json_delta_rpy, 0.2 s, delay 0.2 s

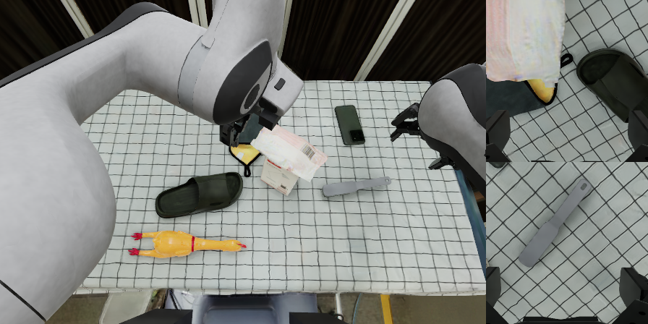R 448 -357 301, 0 0 -100, -68 -74 0, 85. L 492 -1 308, 0 0 -100, -85 53 0, 85. Camera 200 -1 824, 38 1 -93, 2 -100 0

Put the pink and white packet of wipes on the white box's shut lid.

{"left": {"position": {"x": 0.5, "y": 1.8, "z": 0.5}}}
